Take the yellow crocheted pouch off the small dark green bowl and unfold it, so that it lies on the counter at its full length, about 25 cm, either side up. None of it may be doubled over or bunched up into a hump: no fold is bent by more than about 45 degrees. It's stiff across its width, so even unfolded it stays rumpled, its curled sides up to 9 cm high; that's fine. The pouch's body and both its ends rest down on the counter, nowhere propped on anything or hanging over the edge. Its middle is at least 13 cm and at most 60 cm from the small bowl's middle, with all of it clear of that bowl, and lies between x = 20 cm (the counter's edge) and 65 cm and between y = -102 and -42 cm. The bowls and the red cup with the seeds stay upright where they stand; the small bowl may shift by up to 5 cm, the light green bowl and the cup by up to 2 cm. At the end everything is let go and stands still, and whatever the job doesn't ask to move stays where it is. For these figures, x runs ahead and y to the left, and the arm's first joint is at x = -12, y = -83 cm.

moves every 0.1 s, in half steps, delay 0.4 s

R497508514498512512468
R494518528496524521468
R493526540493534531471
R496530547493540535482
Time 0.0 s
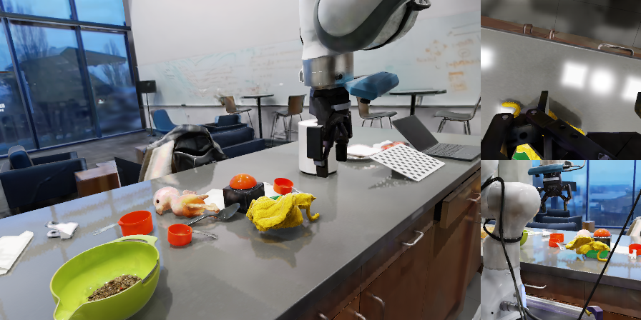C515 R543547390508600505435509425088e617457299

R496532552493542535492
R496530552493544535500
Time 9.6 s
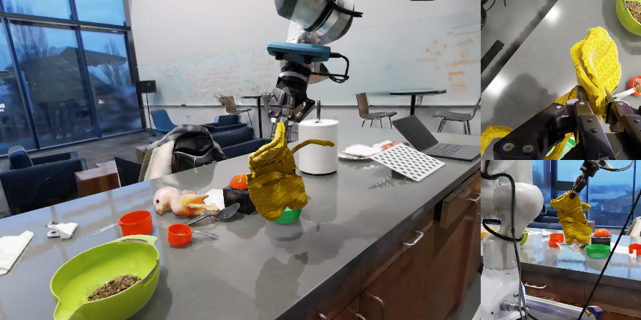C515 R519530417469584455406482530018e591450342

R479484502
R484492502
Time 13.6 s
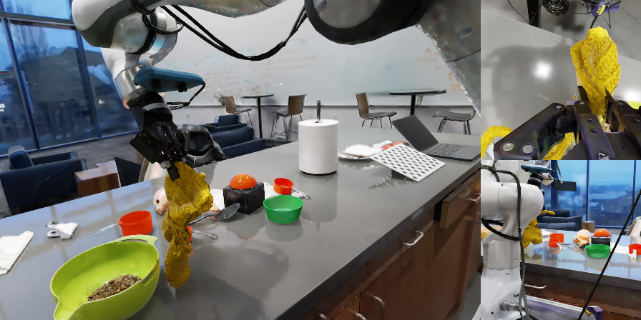C515 R468542383538583459442487419018e540473348

R586558514490496534490
R584562510489496537490
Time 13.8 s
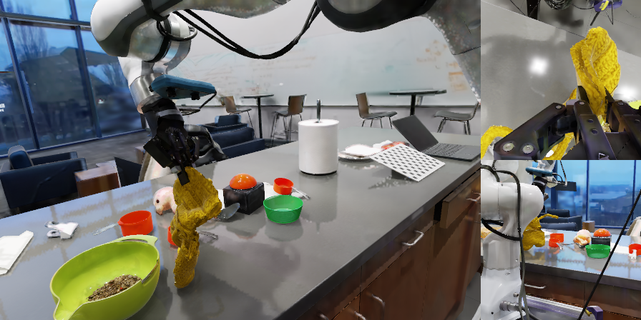C515 R473546386534584458443482420018e544470348

R582566509488496540490
R577566509488496540490
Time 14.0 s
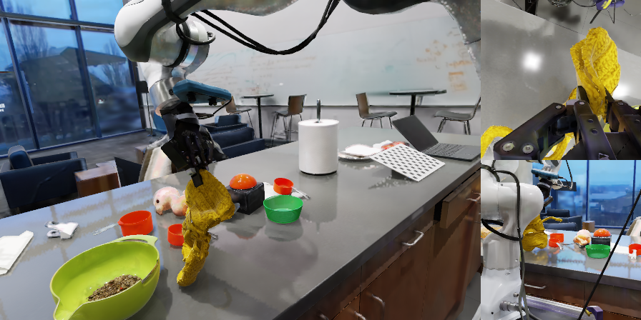C515 R478549390529585456444477420018e549466348

R576570510488498540490
R574570510489498541490
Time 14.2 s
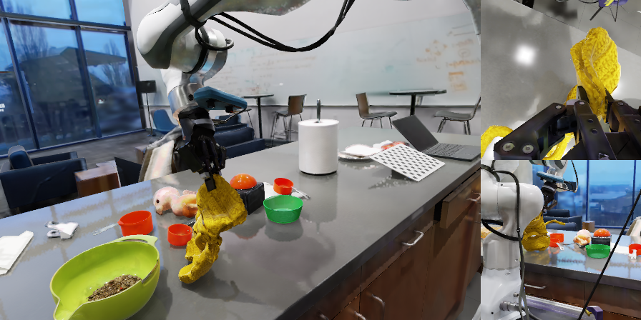C515 R484553392524585453446472421018e554463348

R570570512491498541490
R567576511493496540490
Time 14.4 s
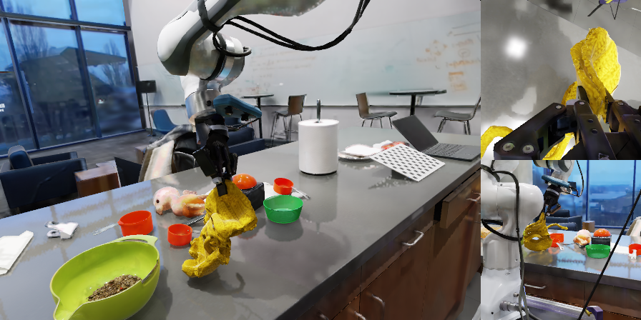C515 R489557394517585451449465422018e558461348

R566582512493496540490
R561578511493496540490
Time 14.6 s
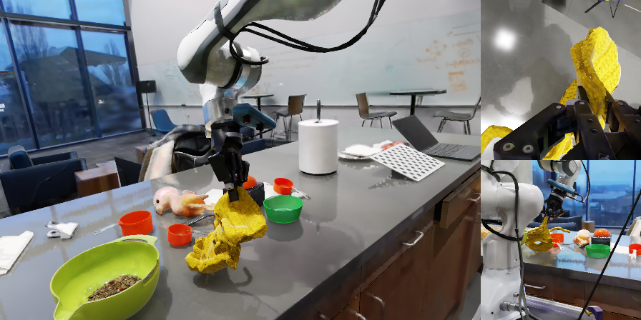C515 R495561395510584447451458423018e562459348

R563574515494498537490
R562570520495498535490
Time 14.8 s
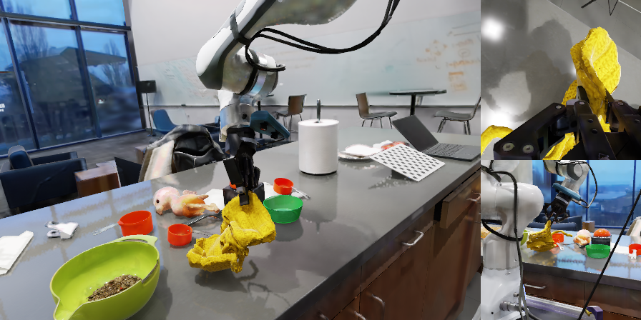C515 R500565397503583444455451425018e564458349

R558564519497496529490e515506531
R543552515500496522490e513506525
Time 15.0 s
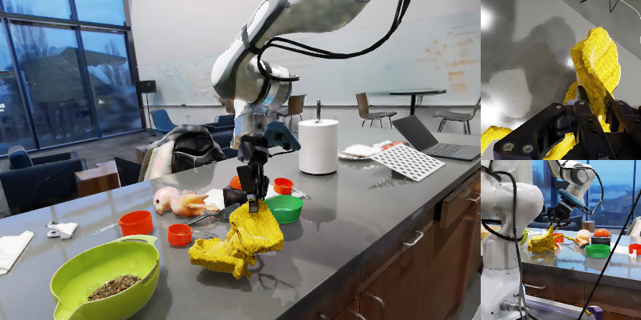C515 R503570398498582442458447426018e566458350

R535544511501496519490
R527538508502496516490
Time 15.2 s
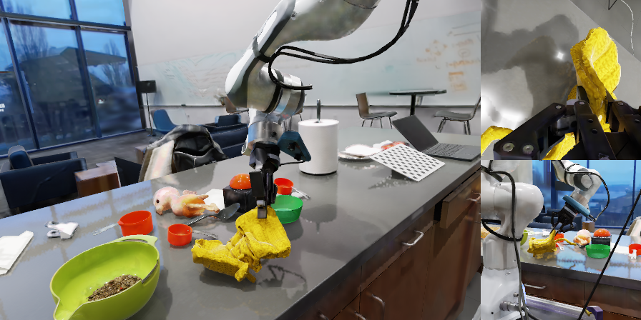C515 R509575399489578439464440429018e567458352

R525534507502496516490
R525534507504496514490
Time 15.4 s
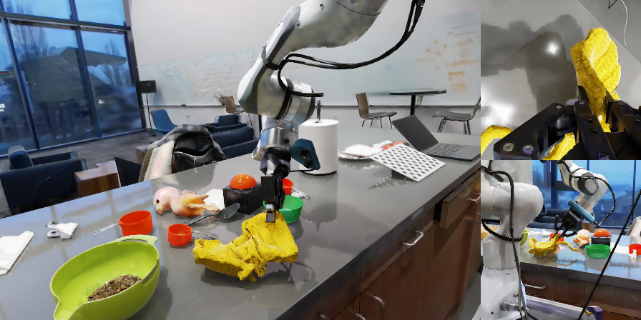C515 R513579401484576437467436430018e567459354

R524532505503496512490
R521530504503498512490
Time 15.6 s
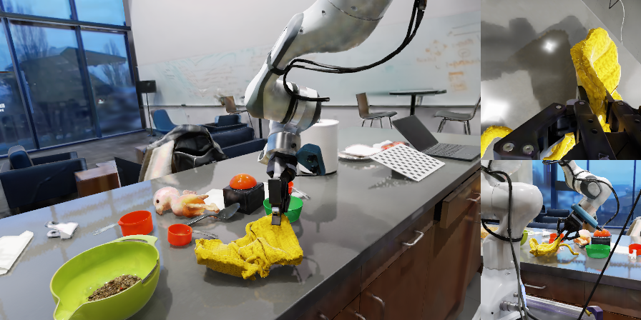C515 R516581402481575436470434431018e567459356

R521528504502498510490
R521526504502498510490
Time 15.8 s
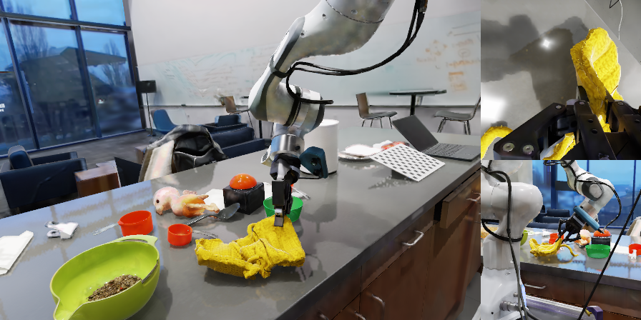C515 R517582403479574436472433432018e567460357

R521524504504496509490
R518520501504496509490
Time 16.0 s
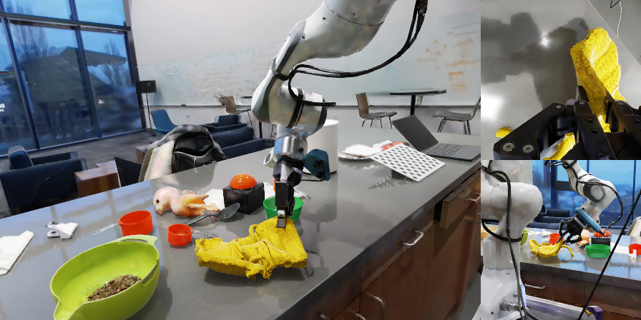C515 R518584403478573436473432432018e567460358

R513516499503496507490
R510514498503498507490
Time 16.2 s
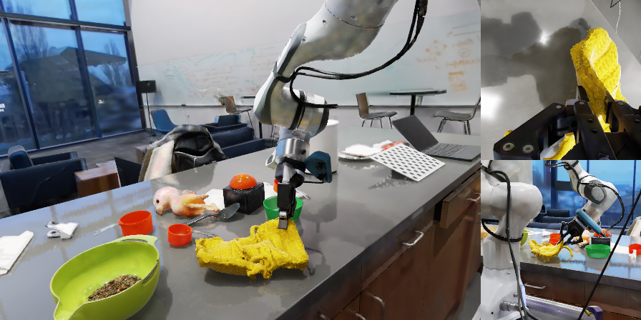C515 R519585404477573435474431432018e567461359

R509514496502498506490
R509514496504498505490
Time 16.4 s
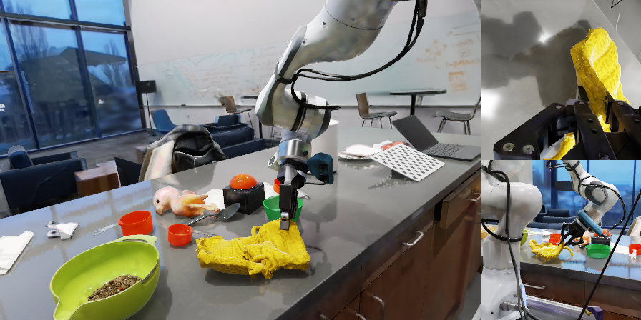C515 R520586404476572435474431432018e567461360

R509512496504496505490
R507512497504498505490
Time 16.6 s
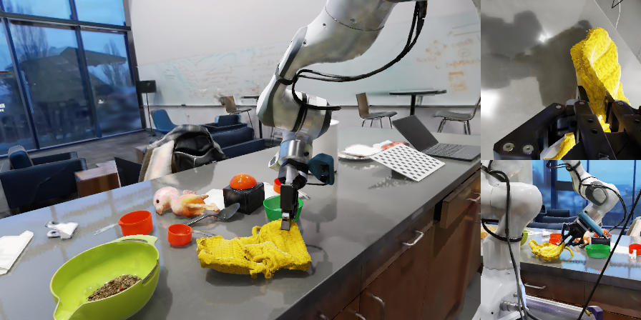C515 R520586404476572435475431432018e567461360

R506508498
R503504497
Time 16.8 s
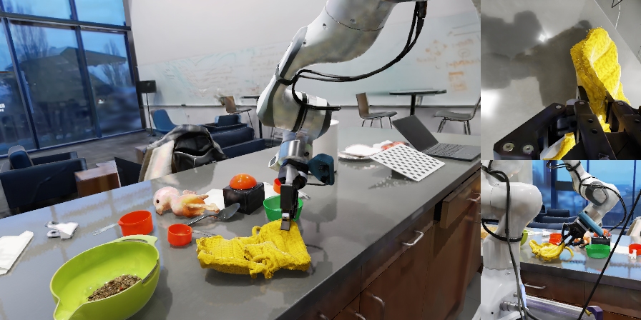C515 R521586404476572435475431432018e567461360

hold
R497496499
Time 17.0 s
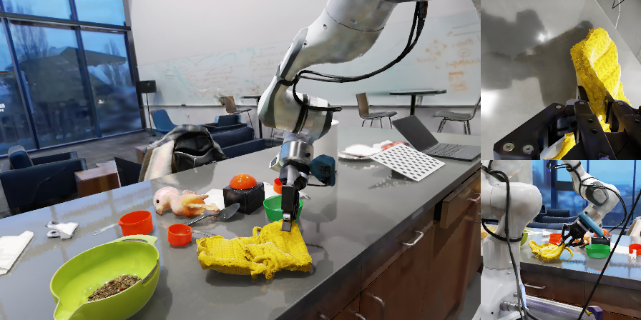C515 R521587404476572435476431432018e567461360

R497494499
R498494501
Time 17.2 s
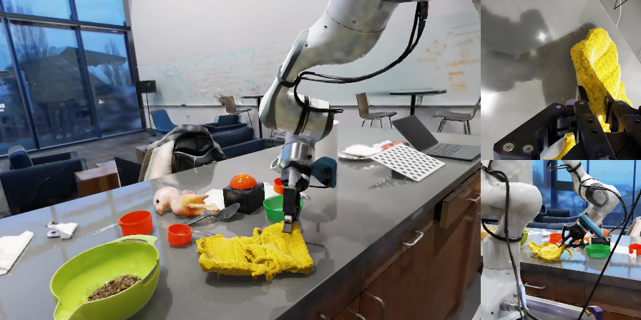C515 R522588404475572436477431431018e567461360

R500496500
hold
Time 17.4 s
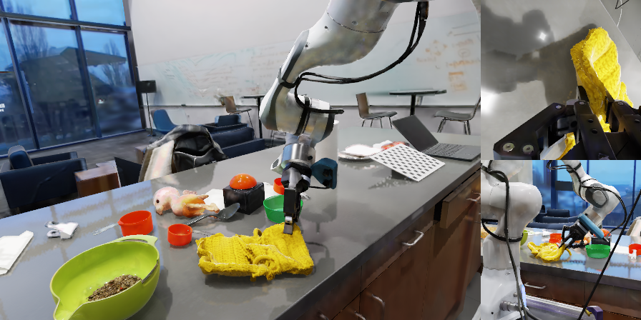C515 R522588404475573436477431431018e568461360

hold
hold
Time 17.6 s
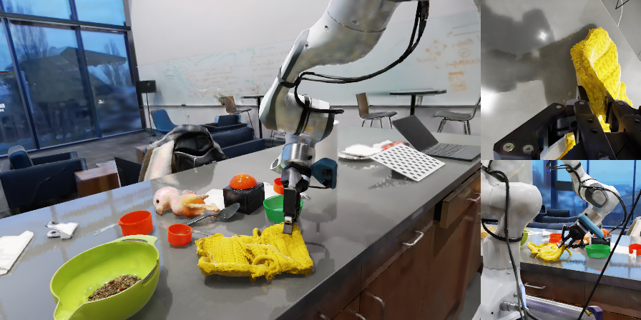C515 R522588404475573436477431431018e568461360

R500500500499500498537
R500500500499500498537
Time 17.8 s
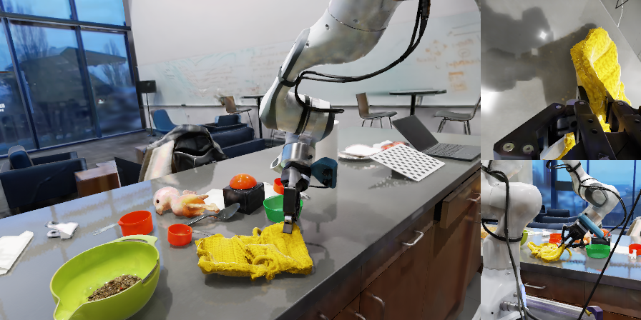C515 R521588404475573436478431431018e568461360

R500500500499500498536
R500500500499500498526
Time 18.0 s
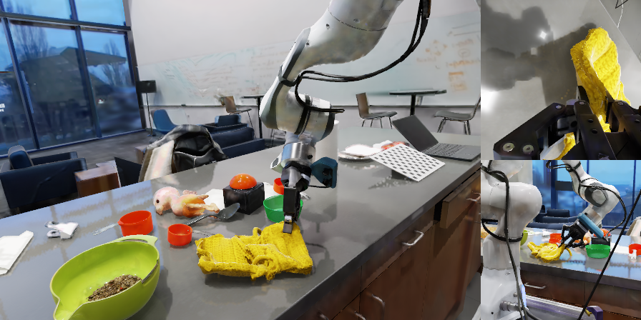C515 R521587404475573436478432431018e568461360

R500500500499500498516
R500500500499500498507
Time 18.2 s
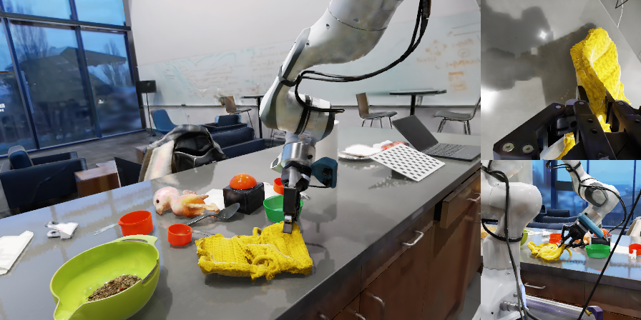C515 R521587404475573436478432431024e568461360

hold
hold
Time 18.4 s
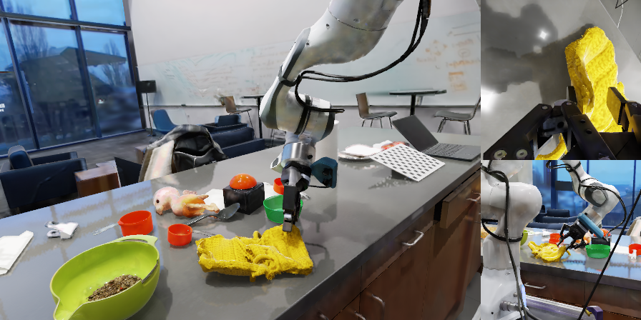C515 R521587404475573436478432431043e568461360

hold
hold
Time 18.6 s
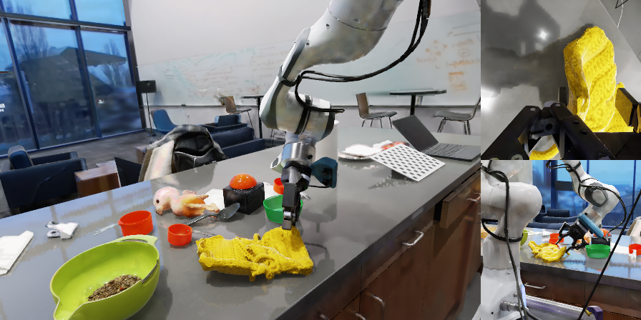C515 R521587404475573436478432431055e568461360

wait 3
R510474524
R520446548
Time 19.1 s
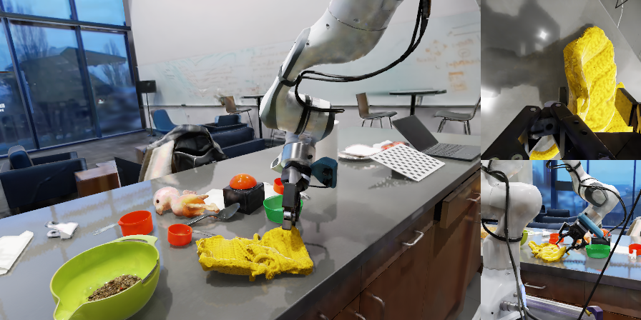C515 R521587404475573436477431431055e568461360

R520414563501500497500
R516390569505502496500
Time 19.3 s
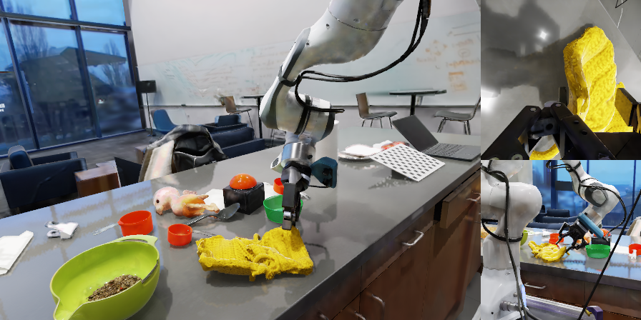C515 R521587404475573436477431431055e568461360

R494370554512506493500
R472360536517508489500
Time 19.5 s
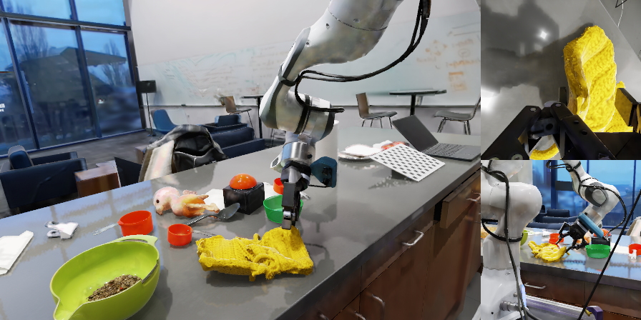C515 R521587405475573436477432431055e568461360

R456352518520508485500
R447350507522508484500
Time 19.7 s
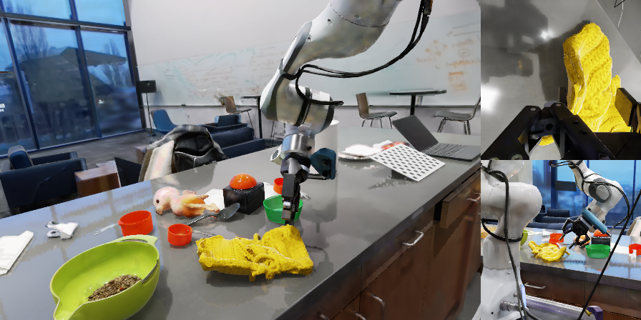C515 R522581409475573437476432430055e569460360

R463396500516506487500
R483442496510502492500
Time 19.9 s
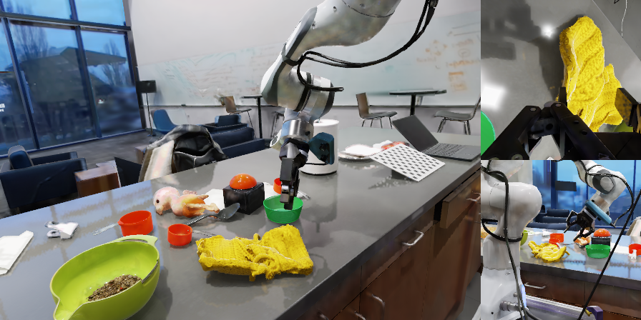C515 R522572414475576440474435429055e572459358

R501484497
R509506501
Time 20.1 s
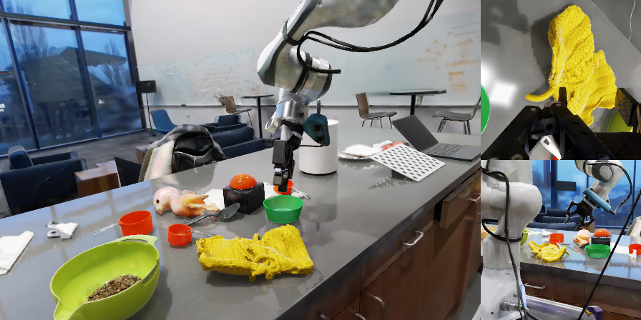C515 R519564416475579444470438427055e575457355

R509512501
R509512501
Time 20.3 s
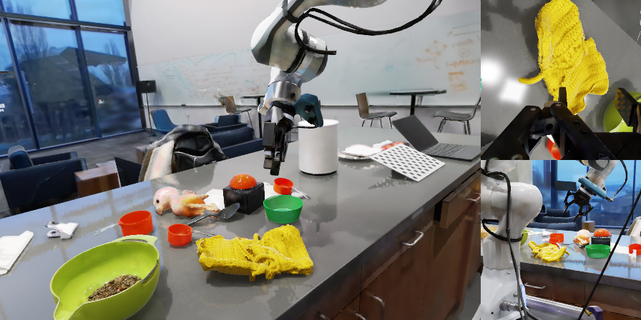C515 R514552417476583450467444424055e579454350

R506510500
R504506500
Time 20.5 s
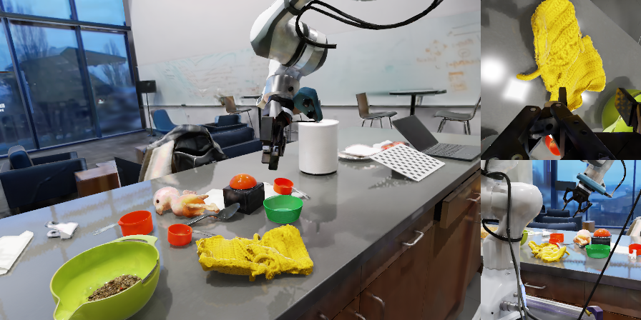C515 R513550416477584451466445423055e580453348

hold
hold
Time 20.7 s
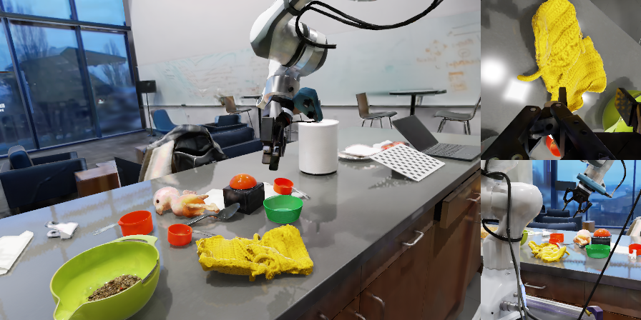C515 R513550416477584451466446423055e580453348

R502496499
R502496499
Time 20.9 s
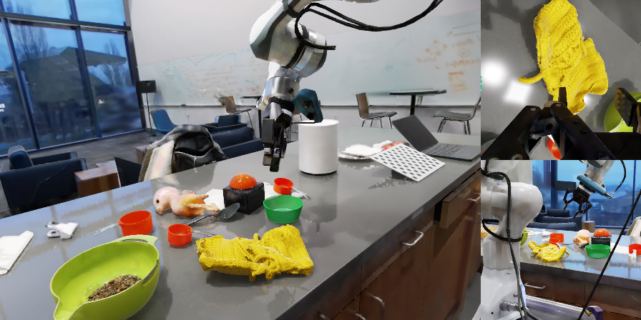C515 R514551416478584451465446423055e579453349

R501496502
R501496502
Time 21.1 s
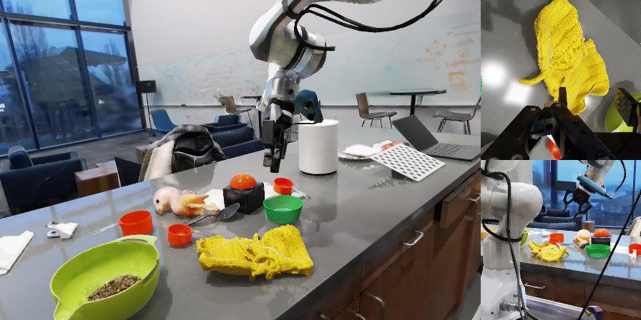C515 R514551416479584450465446423055e579454349

R501496502
R500496500
R498496501
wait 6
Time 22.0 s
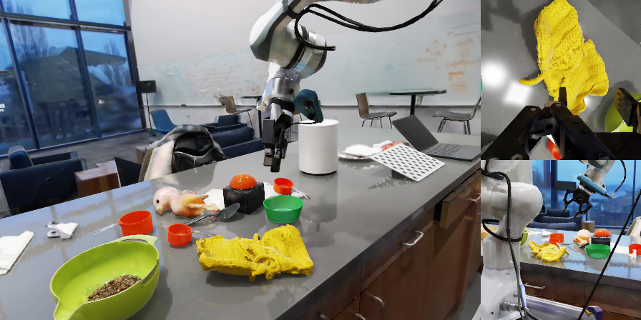C515 R514551416479584450465446424055e579454349

hold
hold
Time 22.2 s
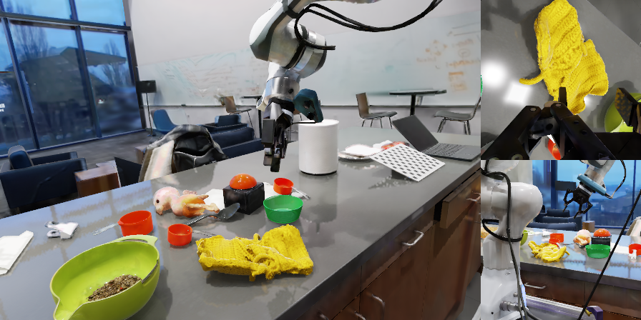C515 R514551416479584450465446424055e579454349

hold
hold
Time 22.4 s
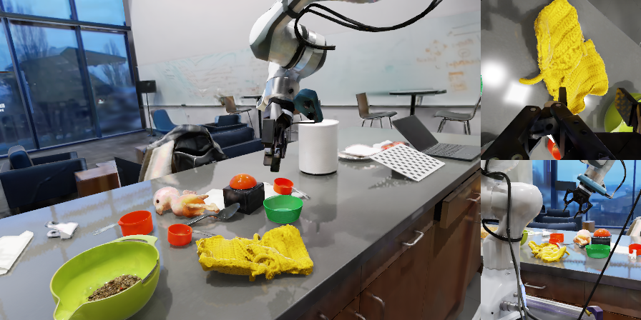C515 R514551417479584450466446423055e579454349

hold
hold
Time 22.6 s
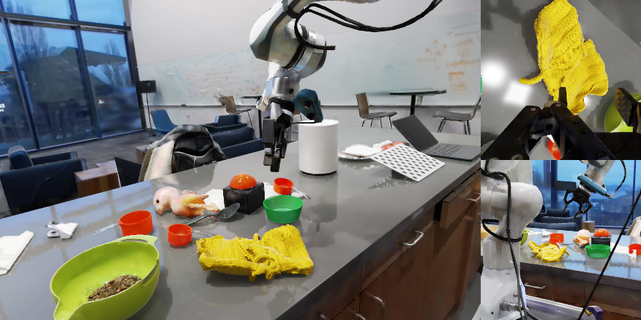C515 R514551417479584450466446423055e579454349

hold
hold
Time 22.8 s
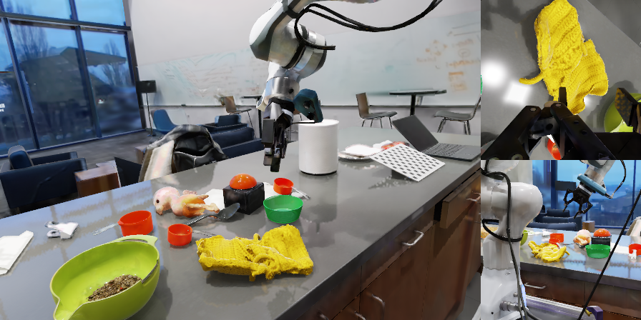C515 R514551417479584450466446423055e579454349

hold
hold
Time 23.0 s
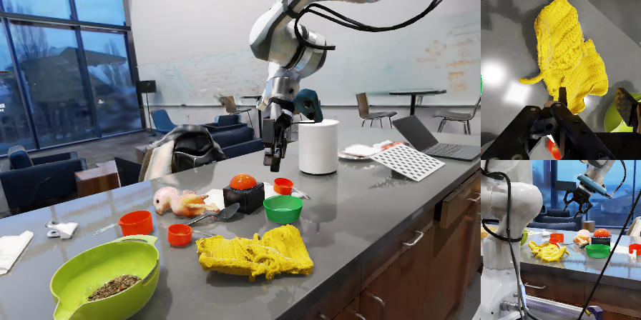C515 R514551416479584450466446423055e579454349

done
